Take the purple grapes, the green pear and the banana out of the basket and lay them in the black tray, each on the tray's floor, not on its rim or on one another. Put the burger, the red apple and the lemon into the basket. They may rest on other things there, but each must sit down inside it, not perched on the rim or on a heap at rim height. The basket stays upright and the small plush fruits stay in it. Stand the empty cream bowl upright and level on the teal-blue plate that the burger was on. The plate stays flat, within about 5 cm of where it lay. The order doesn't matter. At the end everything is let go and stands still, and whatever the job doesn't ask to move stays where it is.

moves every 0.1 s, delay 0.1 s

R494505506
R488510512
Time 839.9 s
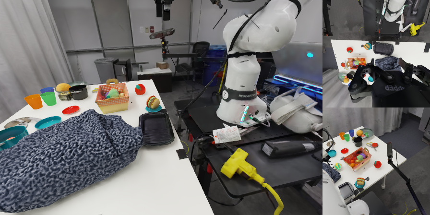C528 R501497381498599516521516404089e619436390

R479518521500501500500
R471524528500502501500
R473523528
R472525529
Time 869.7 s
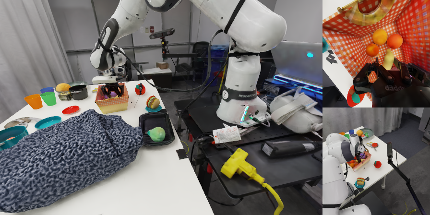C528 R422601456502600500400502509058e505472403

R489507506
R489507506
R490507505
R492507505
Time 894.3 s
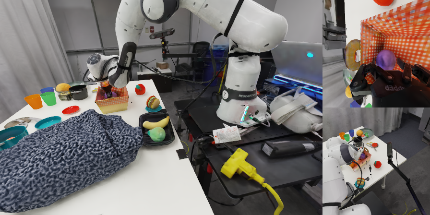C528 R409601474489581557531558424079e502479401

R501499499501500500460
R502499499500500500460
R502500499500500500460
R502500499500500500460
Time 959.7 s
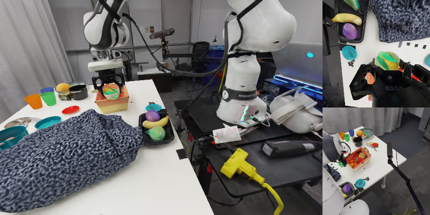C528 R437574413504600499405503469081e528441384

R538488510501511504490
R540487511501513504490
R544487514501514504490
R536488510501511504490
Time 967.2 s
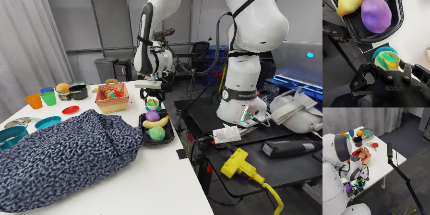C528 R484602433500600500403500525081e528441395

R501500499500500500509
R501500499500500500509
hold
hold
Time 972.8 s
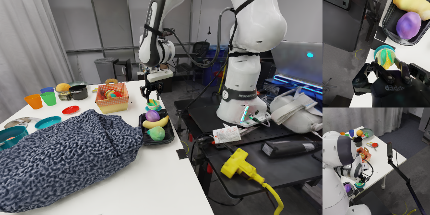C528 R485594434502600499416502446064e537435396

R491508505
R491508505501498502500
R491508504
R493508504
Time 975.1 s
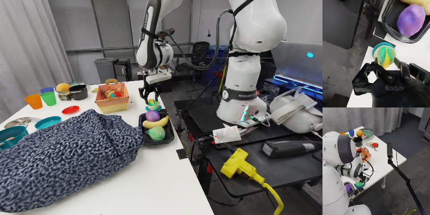C528 R482596435500600501417500445064e534437397

R502500499
R501500499499500500460
R500500500499500500460
R500500500500500500460
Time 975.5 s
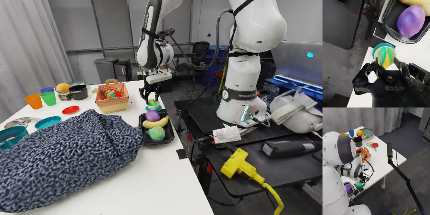C528 R483596435500600500417500445057e534437397

R500500500500500500460
R500500499499500500460
R500500499499500500468
R500500499500500500471
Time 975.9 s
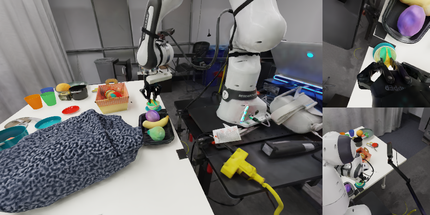C528 R483596435500600500416500445030e535437397

R500500499500500500471
R500500499500500500471
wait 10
R499492503
R498483506
R497468512
R496455517
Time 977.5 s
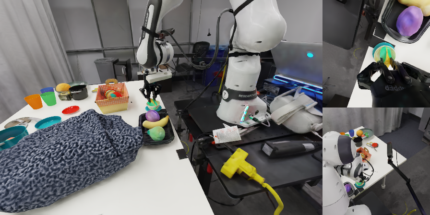C528 R483594435500600500416500445030e537436397

R484443520501501500490
R473436521502503501490
R462447516503506503490
R457461512504509504490
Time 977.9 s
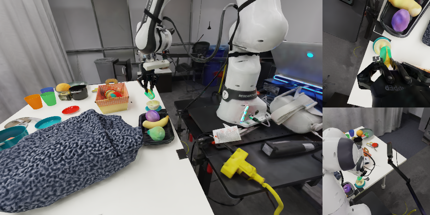C528 R478579440498600499417498445030e546431395

R455475509505510504490
R467488508505508501490
R465493508505508501490
R460496509506509501490
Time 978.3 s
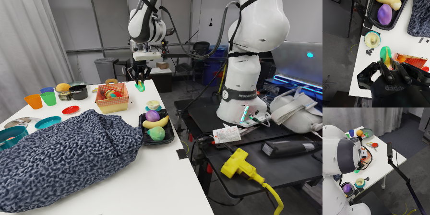C528 R466569440491600501413493451030e549430394

R453496510506510502490
R460500510506508501490
R457501511506508501490
R454500511506508502490
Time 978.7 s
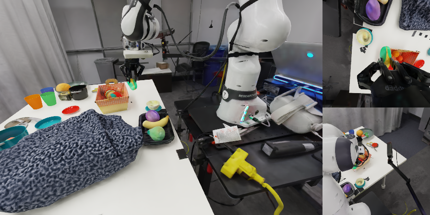C528 R455565439487599504410490457030e546431393

R448499511507509503490
R456500510507508502490
R454502509507508503490
R452503509507509504490
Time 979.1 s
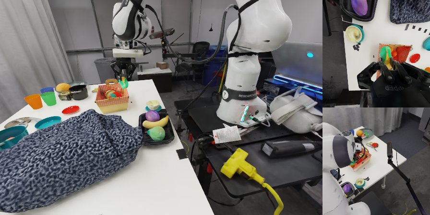C528 R444563439484598507408488463030e541433392

R447503510508510505490
R455505511507508504490
R457517509507507503490
R459529509507507502490
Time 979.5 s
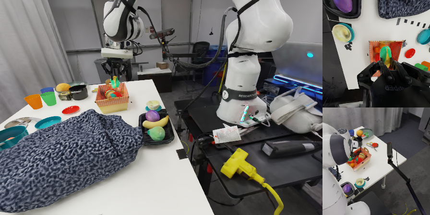C528 R433561438480597511406484470030e535436390

R456538507507507503490
R464534507506505502490
R471541505505504501490
R478546504504503501490
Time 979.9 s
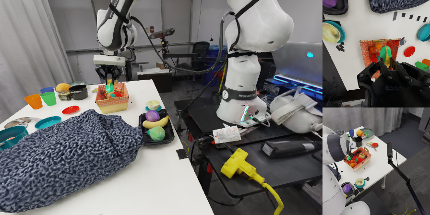C528 R425568438479597515405483473030e527441389

R481550502503503501490
R484544502502502501490
R485542503502502502490
R485537504502502502490
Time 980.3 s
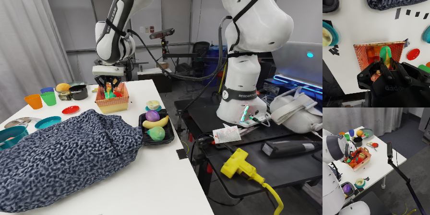C528 R422579436480597516405484474029e520447388

R487534505502502502490
R488530505502502502490
R488527505501502502490
R489524504
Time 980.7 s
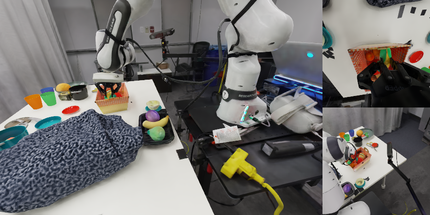C528 R421586435479596517405484473029e516452388

R489522505
R490521505
R490521505
R491521504
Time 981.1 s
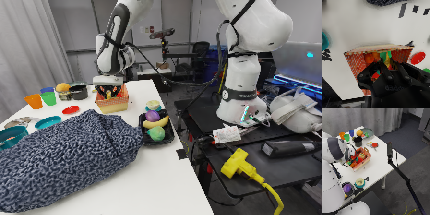C528 R420589435479596517405484474029e514454389

R491519504
R492516505
R492514505
R492512505
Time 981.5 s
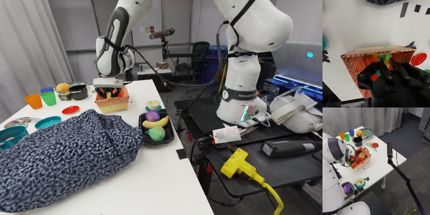C528 R420592435479596517405484474029e513455389

R493511505
R493511505
R494511505
R496509504
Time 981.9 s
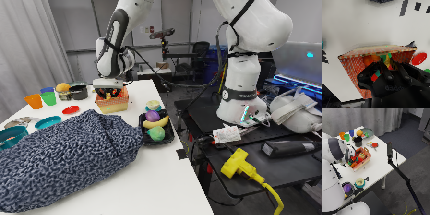C528 R419593435478596517405483474029e512456389

R497505502
hold
R500498500
R501497499
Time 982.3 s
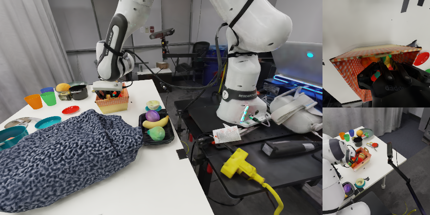C528 R418595436478596518405483475029e510459390

R502497499
R502497499
R502497499
R502497499
R502497499
R502498499
R503498499
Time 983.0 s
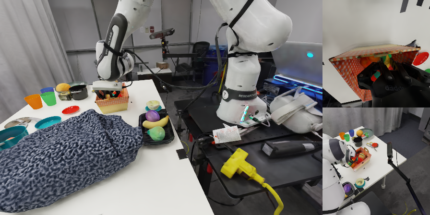C528 R417595436478596518405482475029e510459390

R503499499
R503499500
R504500500
R504500500
R503500500
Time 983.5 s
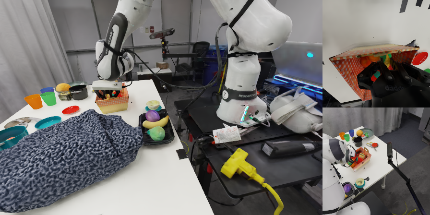C528 R417595436478596518405482475029e511458390

R502500500
hold
hold
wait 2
R500500500500500499524
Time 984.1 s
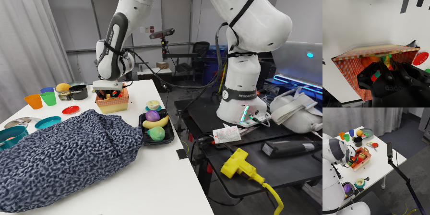C528 R418595436478596518405483475029e511458390

R500500500500500499524
R500500500500500499524
R500500500500500500516
R499500501500500500507
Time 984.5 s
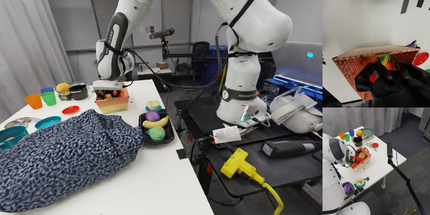C528 R418595436478596518405483475050e511458390

hold
hold
hold
hold
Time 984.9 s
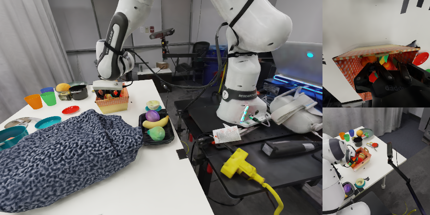C528 R418594436478596518405483475053e511458390

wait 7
R501494499
R503488498
R505477495
R508468492
R515454489
R522445487
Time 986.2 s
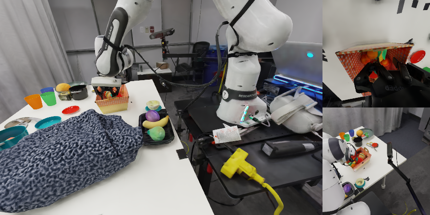C528 R417589436478596518405483475053e514455389

R534437490
R543434493
R552434497
R556436500
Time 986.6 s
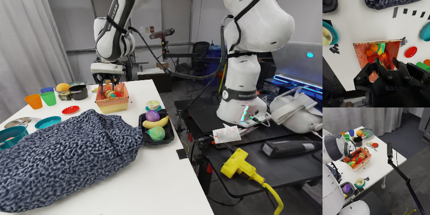C528 R423571437478596519405483474053e524444387

R545456496
R531475492
R517492489
R509501489
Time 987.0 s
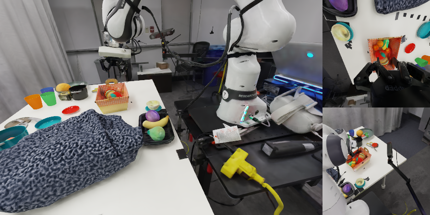C528 R434557439479596518405483475053e538434388

R504503491
R502502493
R500500496
R499498499
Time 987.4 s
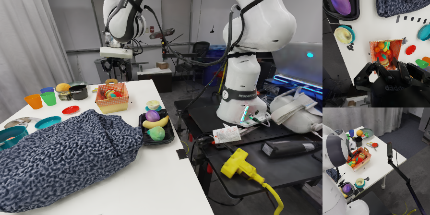C528 R436558436480596518404484475053e540433388

R499497501
R499497501
hold
hold
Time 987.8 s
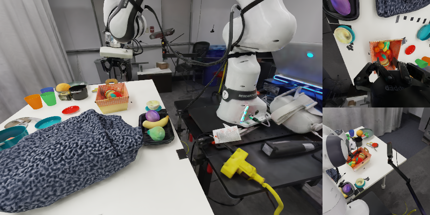C528 R435558436479596518405483475053e540433388

hold
hold
hold
hold
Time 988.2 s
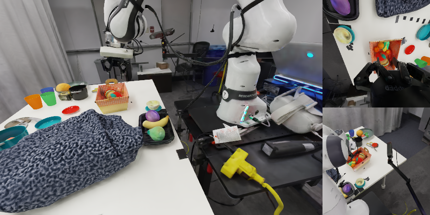C528 R435558436478596518405483475053e540433388

hold
hold
hold
hold
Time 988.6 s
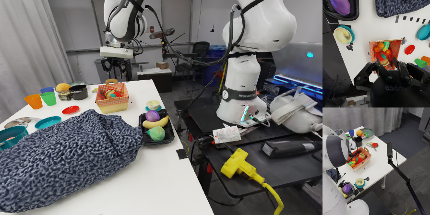C528 R435558436478596518405483475053e540433388

hold
hold
hold
hold
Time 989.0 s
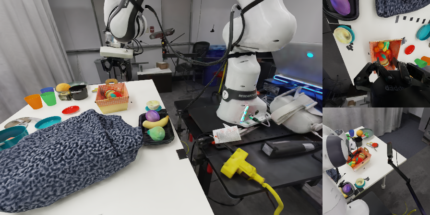C528 R435558436478596518405483475053e540433388

hold
hold
hold
hold
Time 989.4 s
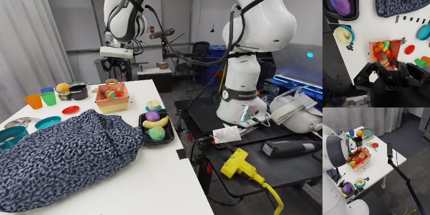C528 R435558436478596518405483475053e540433388

done
